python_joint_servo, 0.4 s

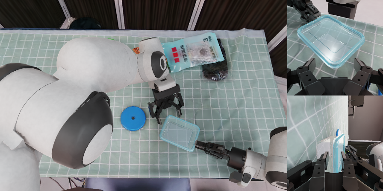R joints -16 28 -21 -154 73 96 43, 295 -224 58, 29 92 -25, 8 24 97, 26. L joints -19 41 -8 -104 -35 108 103, 394 -104 42, -68 -36 -64, -46 89 0, 78. Camera 175 -4 837, 36 2 -93, 10 -99 2
right.servo_j([-0.275, 0.485, -0.369, -2.680, 1.277, 1.667, 0.749])
right.gripper.move(0.026)
left.servo_j([-0.338, 0.717, -0.139, -1.810, -0.613, 1.878, 1.795])
left.gripper.move(0.078)

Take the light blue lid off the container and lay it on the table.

right.servo_j([-0.275, 0.478, -0.374, -2.683, 1.274, 1.666, 0.748])
left.servo_j([-0.338, 0.726, -0.137, -1.803, -0.613, 1.876, 1.796])
